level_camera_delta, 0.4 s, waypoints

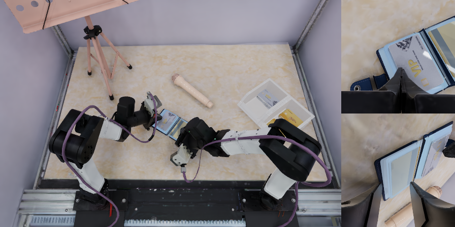R 30 936 419, -54 77 34, -64 -64 42, 43. L -79 929 500, 77 43 48, 53 0 -85, 0. Camera 962, -3 87 48, 100 3 0

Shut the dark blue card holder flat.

R483472515509500511499 L498504498499501500500
